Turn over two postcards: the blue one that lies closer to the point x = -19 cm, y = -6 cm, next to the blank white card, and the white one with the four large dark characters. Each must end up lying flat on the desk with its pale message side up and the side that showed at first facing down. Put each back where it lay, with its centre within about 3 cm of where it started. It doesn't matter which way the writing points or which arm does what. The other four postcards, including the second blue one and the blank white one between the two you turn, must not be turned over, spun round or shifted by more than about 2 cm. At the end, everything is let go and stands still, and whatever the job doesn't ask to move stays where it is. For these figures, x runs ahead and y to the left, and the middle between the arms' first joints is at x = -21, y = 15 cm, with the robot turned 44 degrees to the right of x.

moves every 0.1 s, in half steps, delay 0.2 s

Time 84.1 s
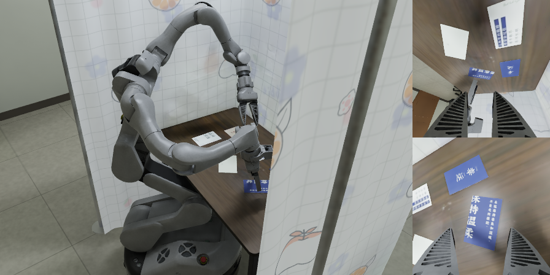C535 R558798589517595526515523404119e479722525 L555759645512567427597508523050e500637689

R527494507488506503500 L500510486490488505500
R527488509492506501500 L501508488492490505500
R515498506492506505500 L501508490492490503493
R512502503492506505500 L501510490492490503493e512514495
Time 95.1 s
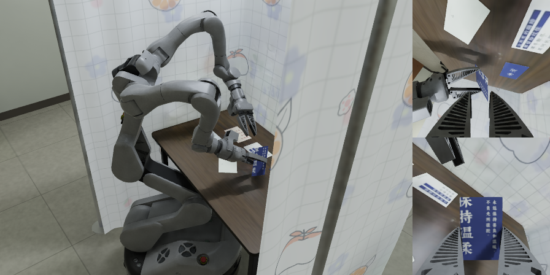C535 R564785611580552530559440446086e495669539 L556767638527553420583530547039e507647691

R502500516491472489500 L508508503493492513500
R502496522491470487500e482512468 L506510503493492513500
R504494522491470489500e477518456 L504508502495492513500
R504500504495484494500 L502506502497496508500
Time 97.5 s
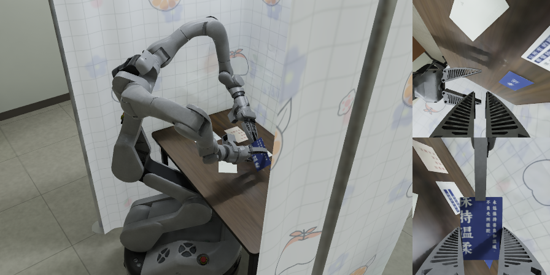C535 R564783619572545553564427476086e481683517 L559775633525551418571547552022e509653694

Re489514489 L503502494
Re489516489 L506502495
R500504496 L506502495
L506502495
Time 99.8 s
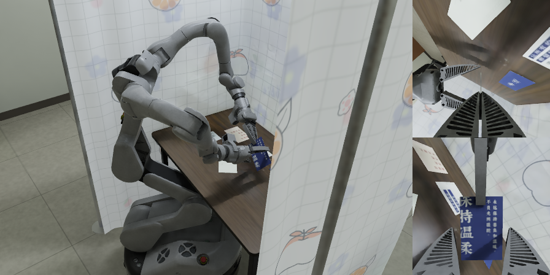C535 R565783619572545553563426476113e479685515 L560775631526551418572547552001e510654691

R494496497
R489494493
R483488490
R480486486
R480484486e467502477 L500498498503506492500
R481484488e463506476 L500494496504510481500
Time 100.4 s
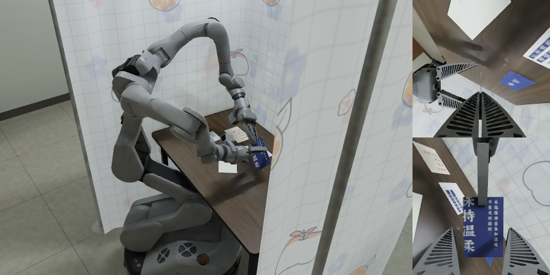C535 R561782617572545553564427476113e476684513 L560775631526551418572547552001e510654691

R479486488 L501492494505516473500
R475488491 L501494490507518469500
R475488491 L503496488507520467500
R477486490e461508478 L499496486507520467500
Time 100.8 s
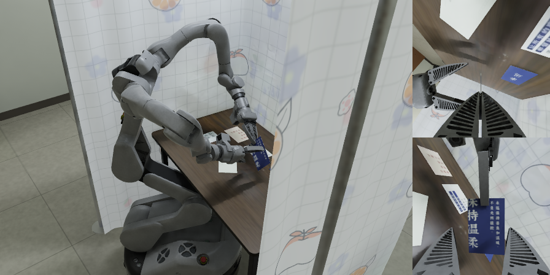C535 R556780615572545553564427476113e470684510 L560774629526550417583532546001e511656688

R479484492e457514476 L500498486507520467500
R477490490 L500498484507520467500
R475490493 L500502484507520467500
R475490493 L498502480507522467500
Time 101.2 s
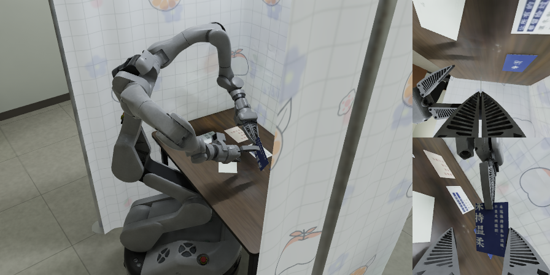C535 R551778613572545553564427476113e464685506 L561773626526547416594509534001e513662682

R475486493502500500495e452516481 L496504478507522467500
R477486492502502500495e444524480 L495506476507522467500
R477490488500504500494 L510504485506518465500
R475492493500502500494 L512502485506518465500
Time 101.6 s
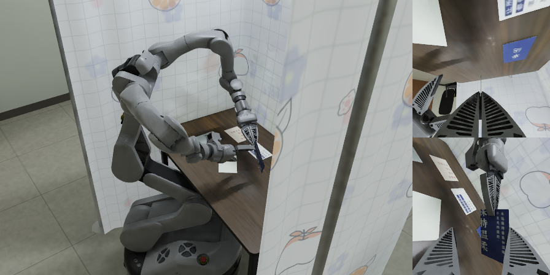C535 R545776612572545553564427476109e457686504 L559774622523546414597486519001e515668676

R475488495500500498494e453510489 L510504483505518467500e504514502
R477486492500500498494e446510488 L508506479505518467500e503508508
R481490490502502500494 L513510487506516465500
R487486493502500498494 L513510487506516465500
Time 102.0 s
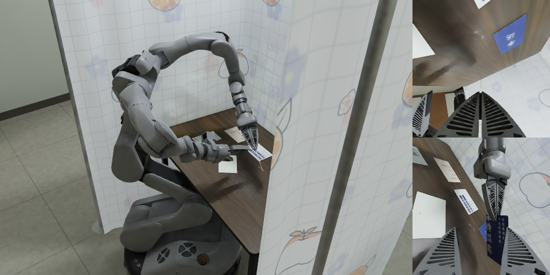C535 R539776611572546553564427476100e449687501 L559775617522544413593463504001e515671677

R494488501500500500494 L510512485507518467500
R500488504502500500494 L508514485509518467500
R502494502500500500494 L509516487509518467500
R500498502500500500494 L508514485507518467500
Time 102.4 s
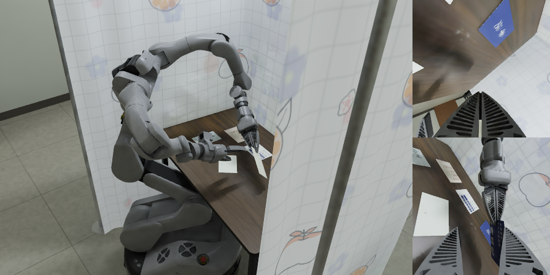C535 R538774610572545552564427475090e445687501 L559777614520543412581442490001e516672677

R500498502500500500494 L508516485507518467500e498518462
R500498502500500500494 L507518487507518467500e496522448
R500498500500500500494e508492501 L496522480509522467500
R500498500500500500494e508492501 L498522482509522467500
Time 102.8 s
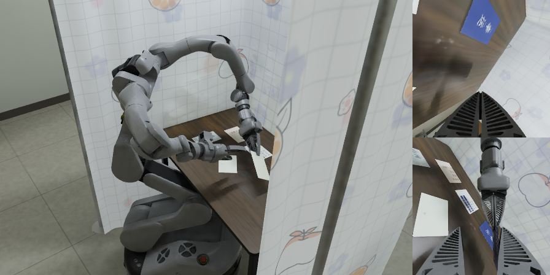C535 R538774610572545552564427475081e445687501 L560779610519542411563425478001e515673673

R500498502502500498494 L502520484507520467500
R500500500502500500494 L502520486507520467500e492518463
R500502500500500500494 L501522488507520467500e492518463
R500500500500500500494 L497522488507520469500
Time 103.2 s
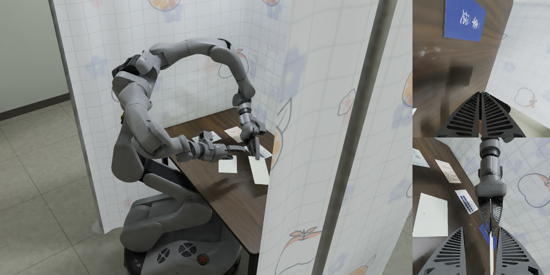C535 R538774610572545553563427475072e445687501 L561783607516543411540415466001e514676667

R500500500500500500494 L499516494506512479500
R500500500500500500494 L500514496506510481500
R500500500500500500494 L500516496506512479500
R500500500500500500494 L500514496504514479500
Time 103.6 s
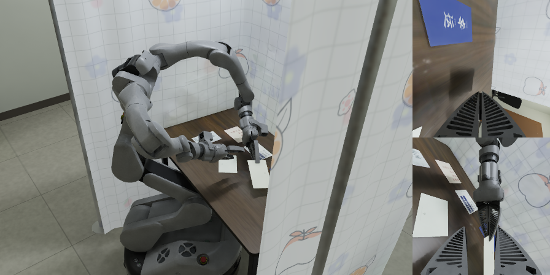C535 R538774610572545553564427475062e445687501 L560786605514544411521411460001e513678662

R500500500500500500494 L498516498503508488500
R500500500500500500494 L502514500501502494500
R500500500500500500494 L500514502
R500500500500500500494 L502512500502502498500
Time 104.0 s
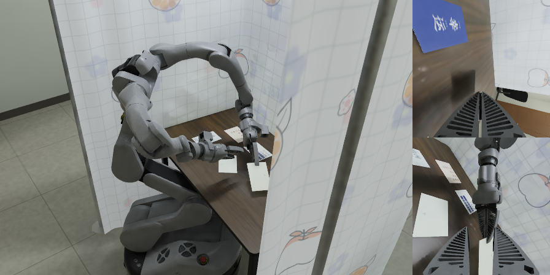C535 R538774610572545553564427475053e446687501 L560789604513544411509410457001e513679660

R500500500500500500494 L504510500
R500500500500500500494 L502510502
R500500500500500500494 L500512504
R500500500500500500494 L502510504
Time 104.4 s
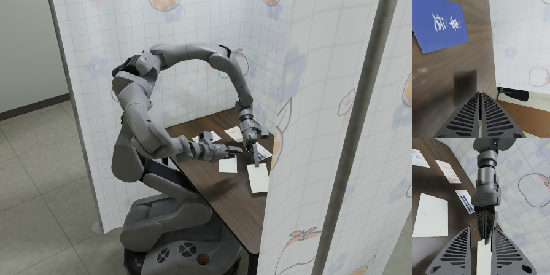C535 R538774610572545553564427475043e446687501 L560790604513544411508410457001e513681660

R500500500500500500494 L502510502502500498500
L502510504
L502508502
L502508502
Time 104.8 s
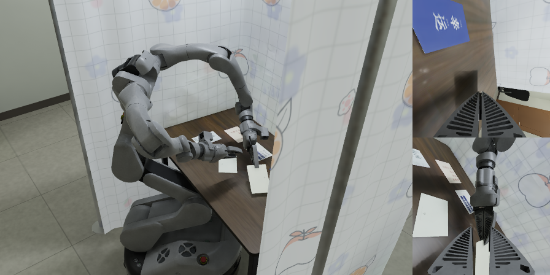C535 R538774610572545553564427475035e446687501 L560792604513544411507410457001e513682660

L504508504
L504510504
L504510504
L504508504
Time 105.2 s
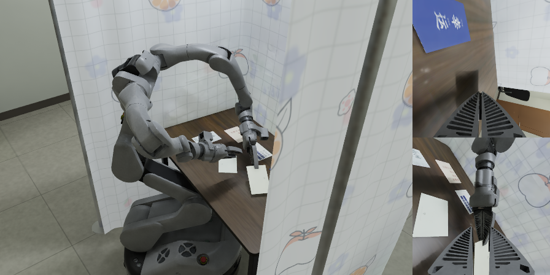C535 R538774610572545553564427475035e446687501 L559792604512544411507410457001e513683660

L504508504
L504508504
L504508504
L504506504502500498514
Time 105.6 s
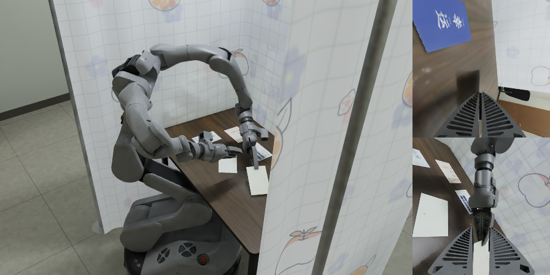C535 R538774610572545553564427475035e446687501 L559794604512544411507410457001e513683660

L504504504502500498513
L504504504500500500509
L502504504
L500504504
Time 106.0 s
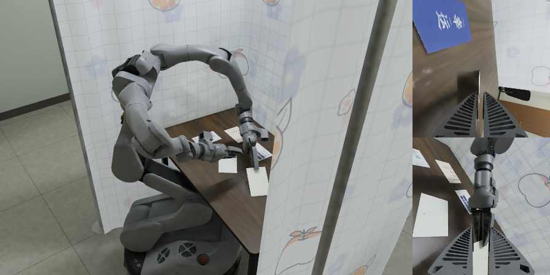C535 R538774610572545553564427475035e446687501 L560794603513544411507410457013e513684660

L500502504
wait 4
L500502500500500500505
L500504500502500498505
L500514504502500498508
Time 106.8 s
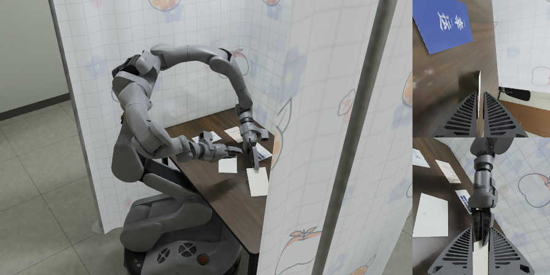C535 R538774610572545553564427475035e446687501 L560794604512544411507410457015e513685660

L501522508500500500507
L501526508500500500512
L499528506500500500510
L500524500500500500525
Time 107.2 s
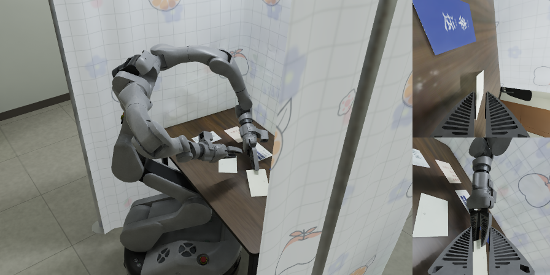C535 R538774610572545553564427475035e446687501 L560798605513545411507411456025e513687661

L500520498500500500521
L500502504500500500531
L499486510500498500522
L500478516500500500532
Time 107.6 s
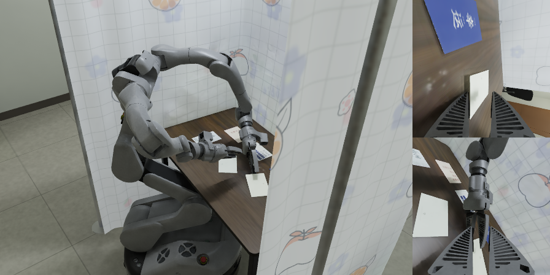C535 R538774610572545553564427475035e446687501 L560801605512545411507411456057e514690661

L500476520502500500524
L501484514502500500514
L499482512500500500514
L499476512498500498511
